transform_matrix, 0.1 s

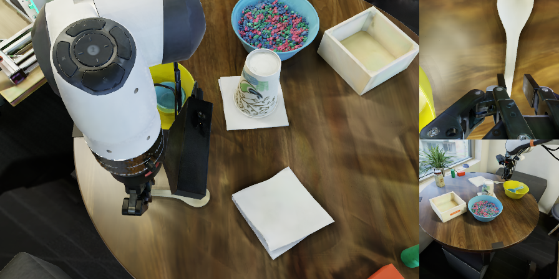R 665 -248 32, -2 -2 -100, 61 -79 1, 27. Camera 881 -328 615, -30 33 -89, 74 67 0
matrix: 0.794 0.608 -0.015 0.665 0.608 -0.794 -0.019 -0.248 -0.023 0.006 -1.000 0.032; gripper: 0.027

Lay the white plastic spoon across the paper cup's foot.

matrix: 0.797 0.604 -0.001 0.667 0.604 -0.797 -0.001 -0.243 -0.001 0.000 -1.000 0.030; gripper: 0.028
